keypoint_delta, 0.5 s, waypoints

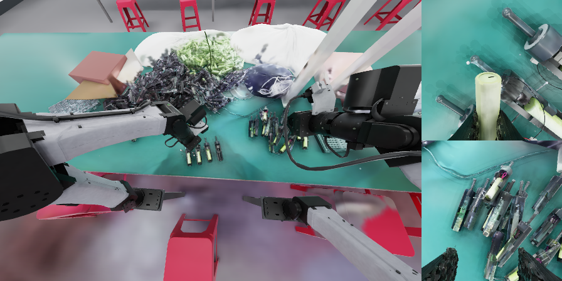R 268 347 220, -10 78 61, 99 -1 16, 46. L -103 509 204, 7 99 8, 74 0 -67, 13. Camera 563, -3 92 39, 100 3 0

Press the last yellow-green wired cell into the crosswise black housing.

R500500500504500501495500500 L587489471495498514505501473
